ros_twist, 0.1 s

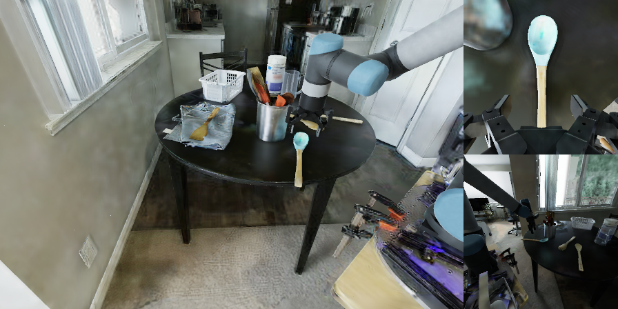R 455 49 118, 11 -17 -98, -81 -58 1, 76. Camera 93 678 486, 63 -53 -57, -63 -77 2

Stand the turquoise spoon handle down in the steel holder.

twist: {linear: {x: -0.009, y: 0.012, z: -0.060}, angular: {x: 0.14, y: 0.09, z: -0.02}}
gripper: {position: 0.045}
